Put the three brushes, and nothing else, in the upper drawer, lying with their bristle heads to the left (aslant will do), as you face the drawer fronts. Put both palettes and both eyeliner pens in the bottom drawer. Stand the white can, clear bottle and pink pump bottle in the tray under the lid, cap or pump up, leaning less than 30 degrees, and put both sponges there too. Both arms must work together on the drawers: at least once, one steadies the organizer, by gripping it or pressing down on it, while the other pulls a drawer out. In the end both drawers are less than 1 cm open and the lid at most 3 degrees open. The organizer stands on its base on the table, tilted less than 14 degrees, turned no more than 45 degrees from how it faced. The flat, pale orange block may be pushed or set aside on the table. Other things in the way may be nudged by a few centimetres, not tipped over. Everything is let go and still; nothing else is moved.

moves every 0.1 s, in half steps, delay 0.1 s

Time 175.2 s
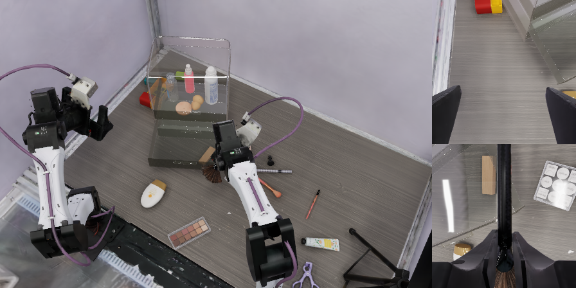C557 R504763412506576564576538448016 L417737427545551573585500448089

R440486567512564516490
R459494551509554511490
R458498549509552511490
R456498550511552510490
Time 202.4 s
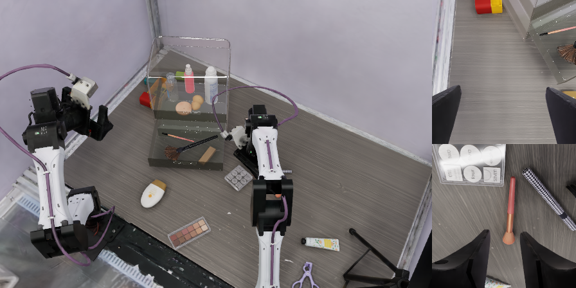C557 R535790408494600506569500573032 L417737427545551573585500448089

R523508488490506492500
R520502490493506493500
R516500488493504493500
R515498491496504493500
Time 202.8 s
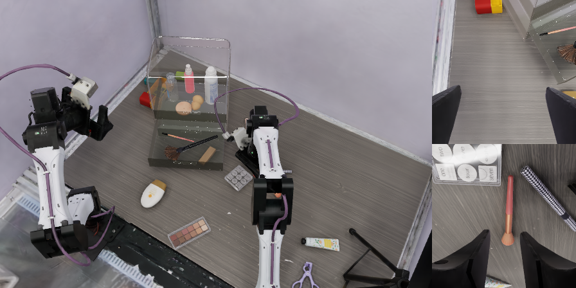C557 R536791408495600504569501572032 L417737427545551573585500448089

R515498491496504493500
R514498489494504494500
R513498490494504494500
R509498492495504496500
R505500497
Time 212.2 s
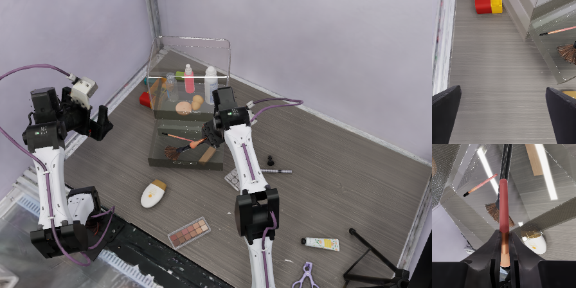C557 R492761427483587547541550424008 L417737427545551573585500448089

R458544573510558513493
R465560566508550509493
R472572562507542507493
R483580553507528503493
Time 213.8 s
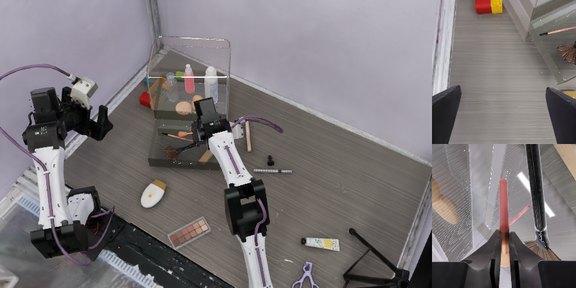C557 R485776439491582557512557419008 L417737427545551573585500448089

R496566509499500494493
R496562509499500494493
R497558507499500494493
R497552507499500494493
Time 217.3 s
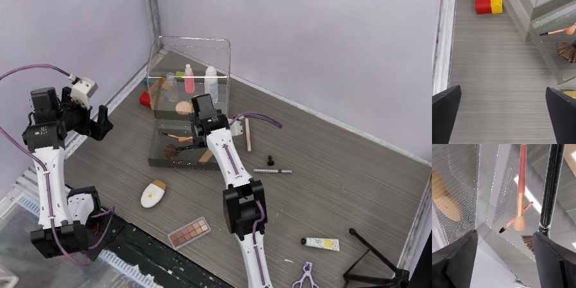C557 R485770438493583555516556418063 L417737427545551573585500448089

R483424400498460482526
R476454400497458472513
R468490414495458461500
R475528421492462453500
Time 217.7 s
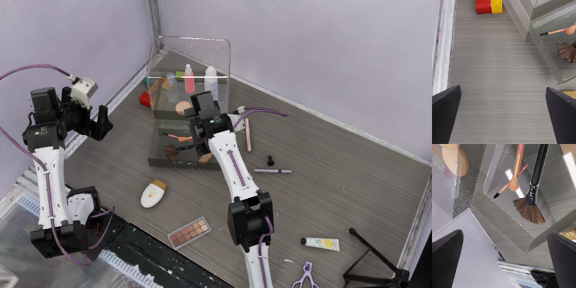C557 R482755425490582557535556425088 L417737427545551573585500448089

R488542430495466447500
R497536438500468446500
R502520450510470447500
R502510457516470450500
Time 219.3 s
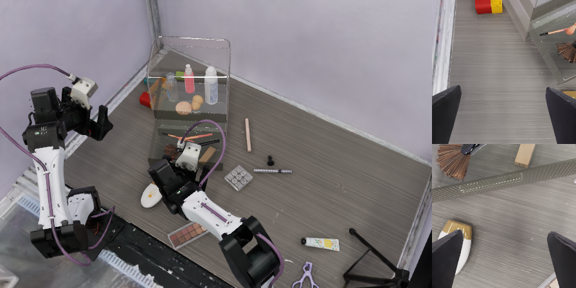C557 R477776399512554583598509480089 L417737427545551573585500448089

R485512544546486484500
R485514544539490488500
R485520540530492488500
R489528532524492490500
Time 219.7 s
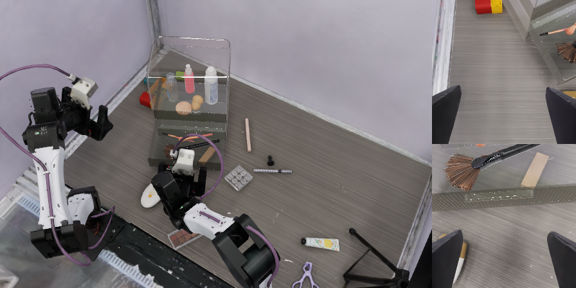C557 R476777404509537592599504489089 L417737427545551573585500448089

R492530526520494490500
R496524516515496493500
R497522518510498496500
R502522518506500499500
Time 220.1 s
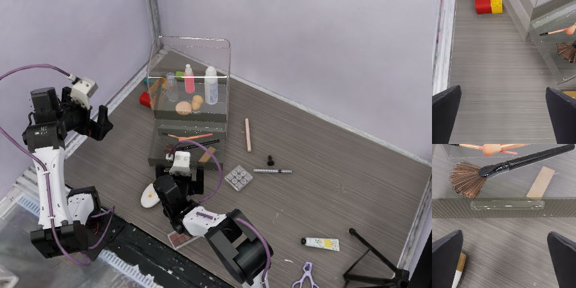C557 R474779407507530595600501493089 L417737427545551573585500448089

R504526521
R501532521
R503528520
R499522517
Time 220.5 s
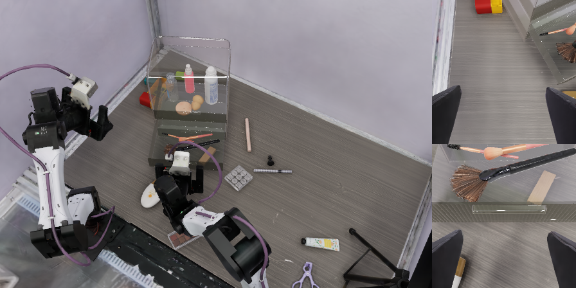C557 R475780408507529595600500492089 L417737427545551573585500448089

R495516515
R491514512
R491514512
R491514512
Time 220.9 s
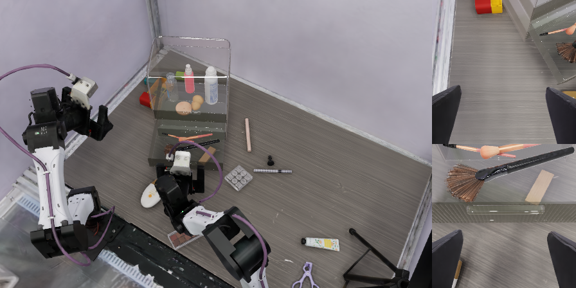C557 R475781408508529595600500492089 L417737427545551573585500448089

R493512511
R494504509
R494496506
R496492505
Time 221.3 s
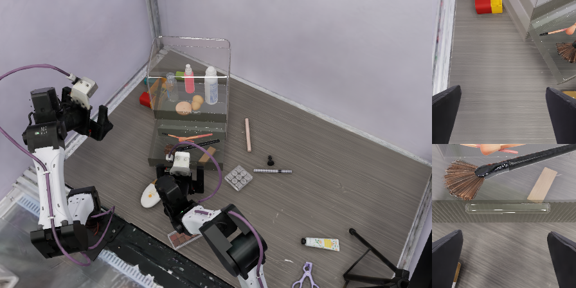C557 R475783409507529595600500492089 L417737427545551573585500448089

hold
hold
hold
R501502497
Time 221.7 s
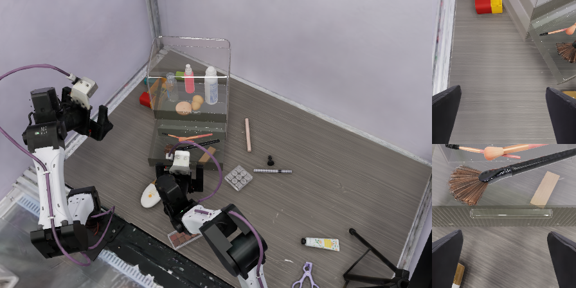C557 R474782410507528596600501493089 L417737427545551573585500448089

hold
R501502497
R501502497
R501504497
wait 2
R504502510
R504502521
R504502533
R504504542
R506508552
R506508564
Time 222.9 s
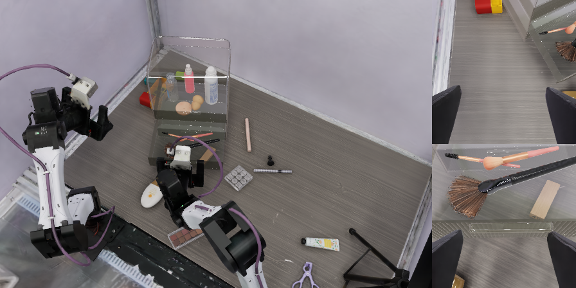C557 R475781416507527596600502492089 L417737427545551573585500448089

R506506576
R508506582
R508506582
R508506582
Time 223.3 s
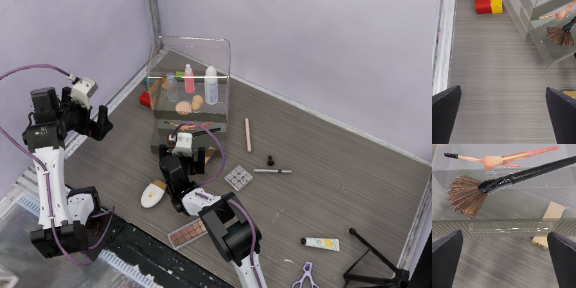C557 R475781428508527596600502491089 L417737427545551573585500448089

R507506580
R507506573
R506506555498498497500
R504506545
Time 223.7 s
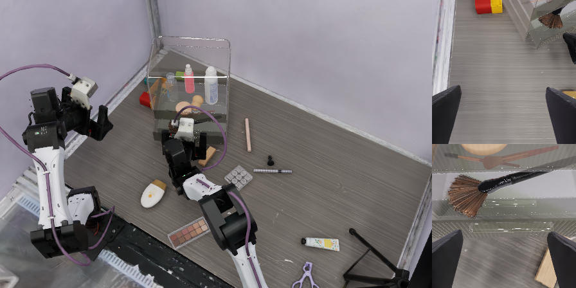C557 R476781441508527596600502492089 L417737427545551573585500448089

R504506537
R503506536
R503508528
R503508524
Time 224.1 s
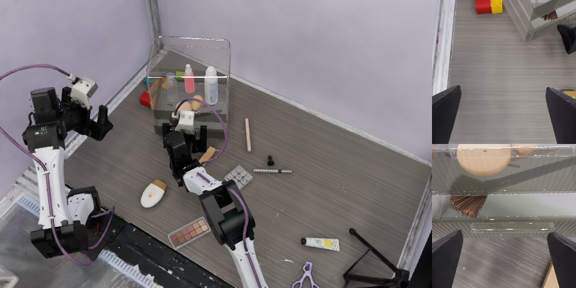C557 R477781446507527596600501492089 L417737427545551573585500448089

R503508520
R503508520
R504508518
R505508520
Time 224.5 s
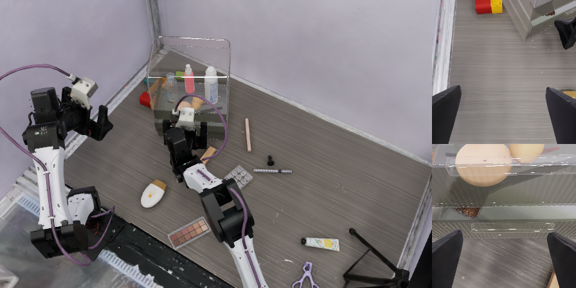C557 R477781449507527596600501492089 L417737427545551573585500448089

R505508520
R504506514
R504508510
R503508505
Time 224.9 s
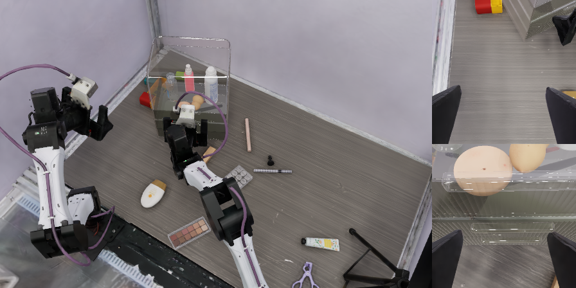C557 R477781451507528596600501492089 L417737427545551573585500448089

R502506503
R502506503
R502506503
R502506503
R502506503
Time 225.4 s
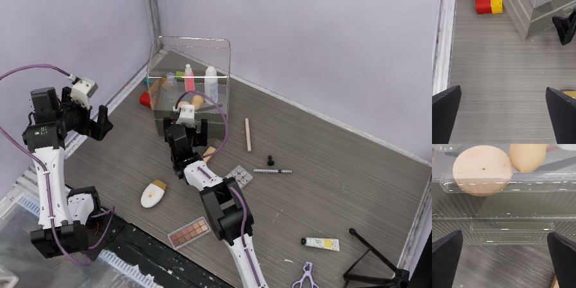C557 R477782451507528596600501492089 L417737427545551573585500448089

hold
hold
hold
R497496499
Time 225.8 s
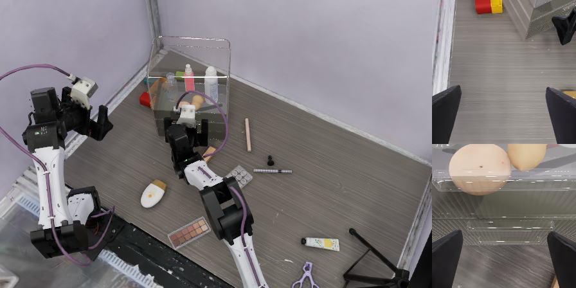C557 R477782451507529596600501492089 L417737427545551573585500448089

R499496498
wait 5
R498498485
R497498472
R496506458
R500508451
R494498459507500503500
R489482474513502506500
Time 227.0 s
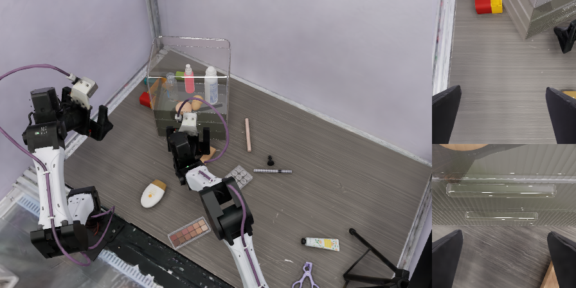C557 R479793445508535593600497493089 L417737427545551573585500448089

R489474486517502508500
R492470491514504508500
R497480495510504505500
R497486499509504504500
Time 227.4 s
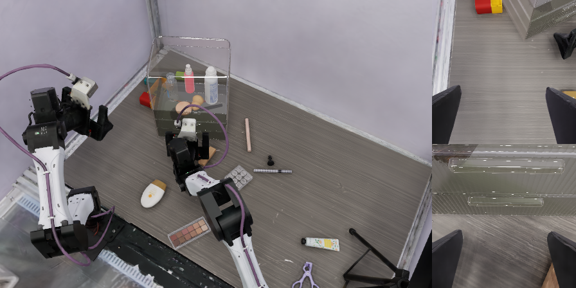C557 R478793445506532595600499494089 L417737427545551573585500448089

R498494501508504505500
R497498499507504503500
R499502503504504502500
R501506509
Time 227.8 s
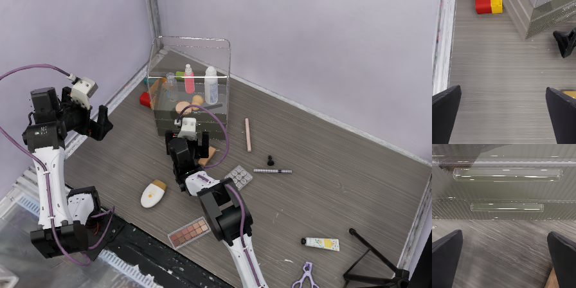C557 R478791445506529595600500494089 L417737427545551573585500448089

R501508513
R501508513
R501506509
R499506503
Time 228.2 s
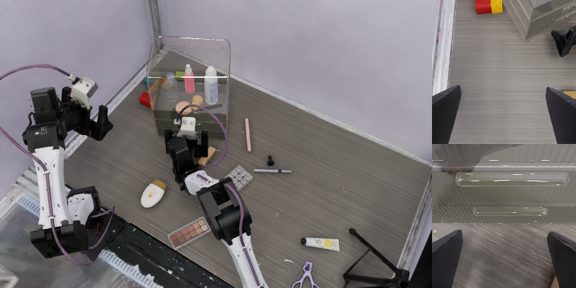C557 R477792447506529596600500494089 L417737427545551573585500448089

hold
R500504500
R500504500
R501504502
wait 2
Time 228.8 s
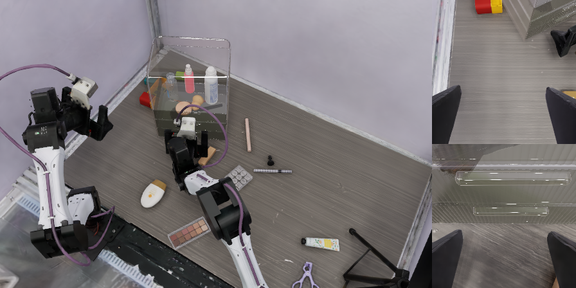C557 R477793447506529596600500494089 L417737427545551573585500448089

hold
hold
hold
hold
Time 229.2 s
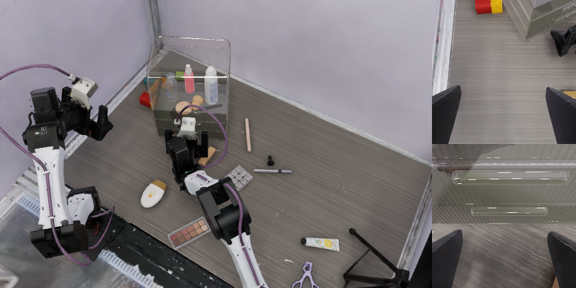C557 R477793447507529595600500493089 L417737427545551573585500448089

hold
R500498507
R502496515
R502498515
R506502513
R510508513
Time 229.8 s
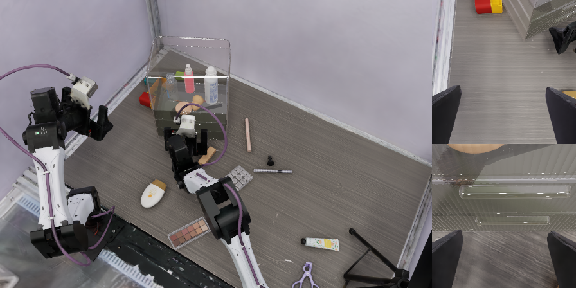C557 R477791449507527596600501492089 L417737427545551573585500448089

R510510513
R509506511
R506502506
R503502501496498498500
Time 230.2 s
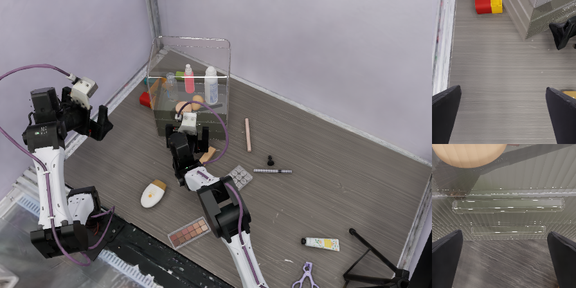C557 R478790451508526596600502491089 L417737427545551573585500448089

R500504500496498498500
R500506500
R500506500
R501508497496496498500
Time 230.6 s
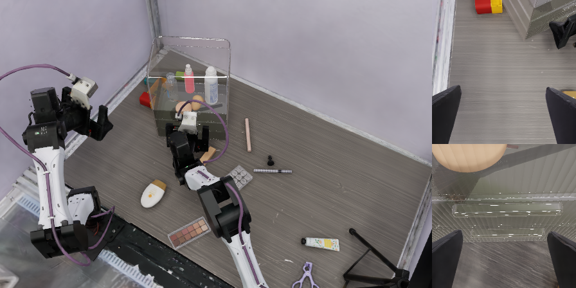C557 R478789451508526596600502491089 L417737427545551573585500448089

R501508497496496498500
R501508497
R501508497
R501506497
R499506498
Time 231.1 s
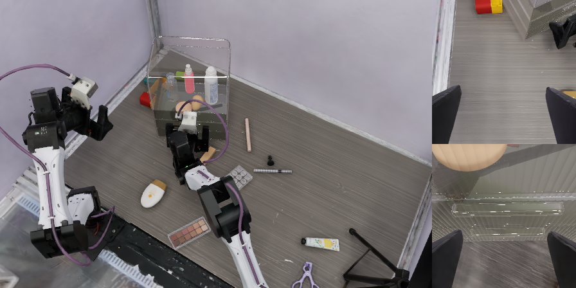C557 R478790451508527596600501492089 L417737427545551573585500448089

R499504498
hold
hold
R501502497499500498468
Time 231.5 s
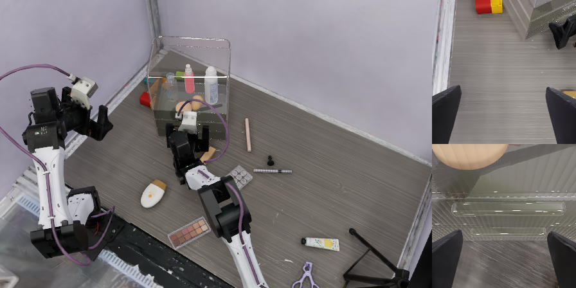C557 R478790451507528596600501493089 L417737427545551573585500448089

R502502499499502498468
R502502499499502498477
R496500498498500501483
R496502498498500501483
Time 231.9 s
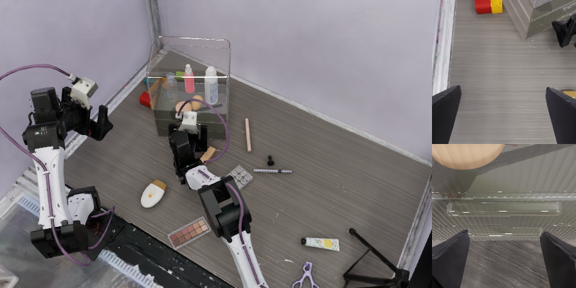C557 R479790451508528596600500492074 L417737427545551573585500448089

R496502498498500501483
R495502489
R496502479
R499502463
R498504447
R497504429
R495504419
R496504413
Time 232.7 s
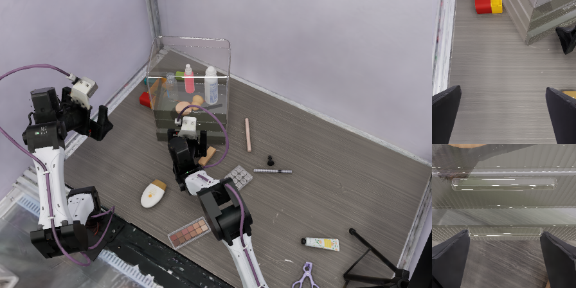C557 R478790444508527596600500492074 L417737427545551573585500448089

R495504412
R495504412
R496506416
R497504434
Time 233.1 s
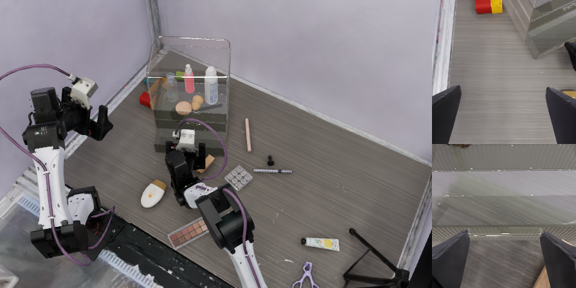C557 R477790432508527596600500492074 L417737427545551573585500448089

R498504443
R498504450
R498504447
R499504452
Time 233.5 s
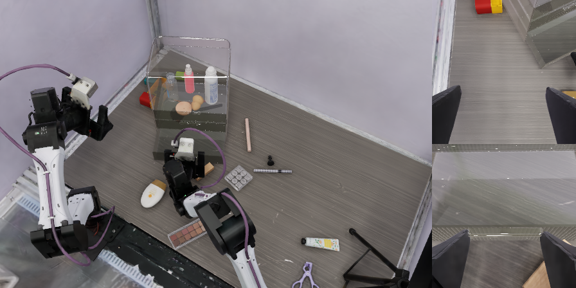C557 R477790425508527596600500492074 L417737427545551573585500448089

R498504462
R498504466
R499504468
R499504463
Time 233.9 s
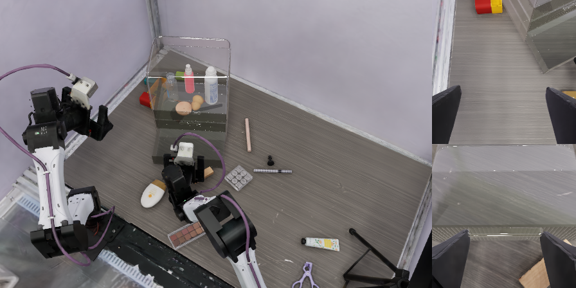C557 R476790422508527596600500492074 L417737427545551573585500448089

R499504463
R499504463
R500504469
R500504474
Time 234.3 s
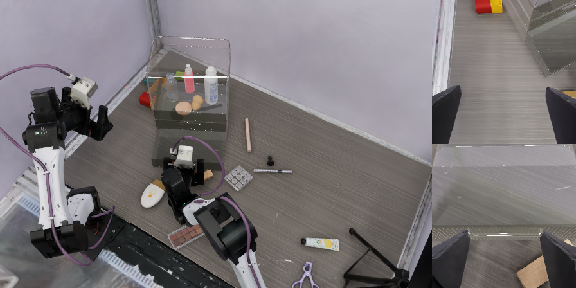C557 R476790419508527596600500492074 L417737427545551573585500448089

R499504479
R500504481
R500504481
R500504481
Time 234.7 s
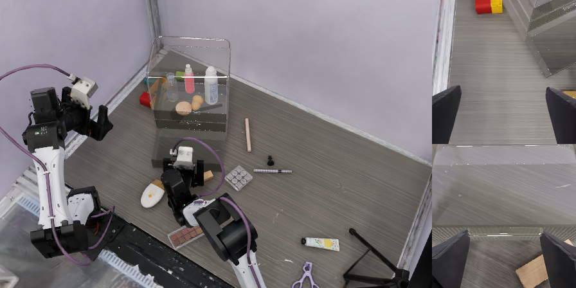C557 R476790419508527596600500492074 L417737427545551573585500448089

R501504483
R500504488
R501504495
R501504497
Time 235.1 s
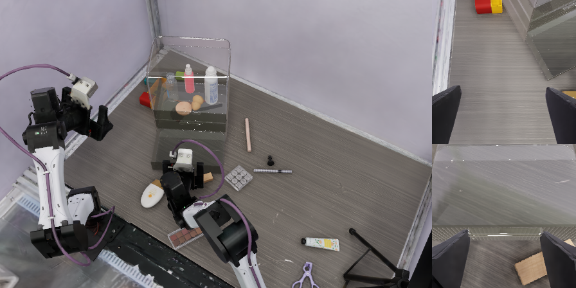C557 R476790417508527596600500492074 L417737427545551573585500448089

R501504497
hold
hold
R502502499498500501516
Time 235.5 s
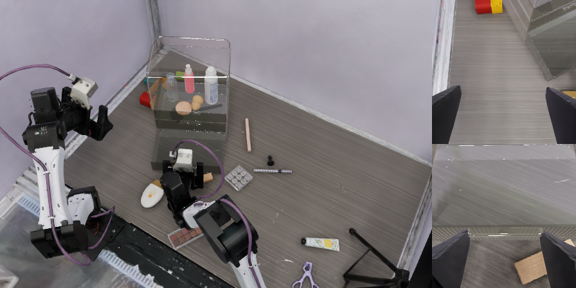C557 R476790417508528596600500492074 L417737427545551573585500448089

R502502499498500501516
R503502501498500501514
R500488507
R498480513509500504500
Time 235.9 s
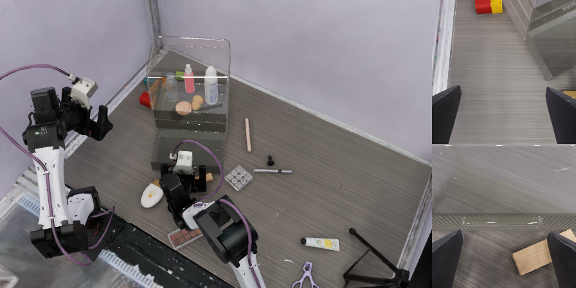C557 R476794415509532594600498491089 L417737427545551573585500448089

R497478514509500504500
R497478514509500504500
R498482513507500503500
R499486510
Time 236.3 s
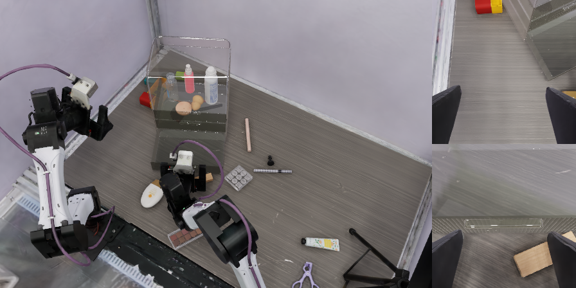C557 R476792416508530595600500491089 L417737427545551573585500448089

R499482491 L519516481492504502487
R496478474 L539532464485508507487
R498478473 L541534463484506508491
R509466464 L538548455478502511500
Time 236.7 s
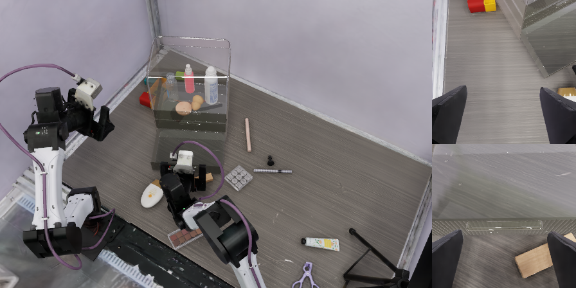C557 R476791414508529595600501492089 L423739424550555567580500440077

R517458462499502498500 L531552455478496514500
R530456456496506498500 L535560450473496517500
R525468464493506497500 L520550464478492514500
R542480465491508496500 L513550471479486515500
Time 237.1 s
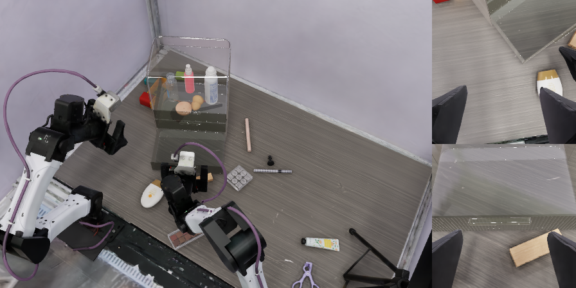C557 R478782411508526596600502491089 L433745415554562557573499432077

R561496462486508497500 L517552473478484518500
R583504459482510497500 L536560459476492519500
R570502469485510498500 L526550470480492517500
R571494475486510499500 L519552474483486518500
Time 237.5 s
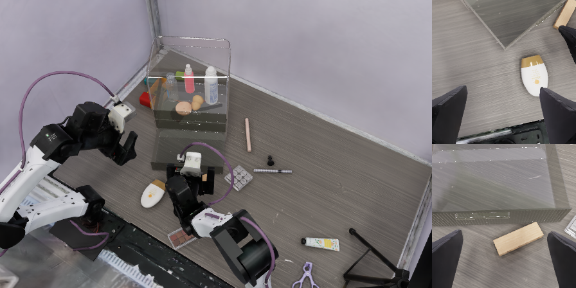C557 R487778407512529595599501487089 L439751407552572547569497428077

R569500472484508500500 L522548475484486519500
R580506463480508498500 L537554461483494522500
R567508468483506499500 L528546469485494518500
R565504468484506500500 L526548473488492519500
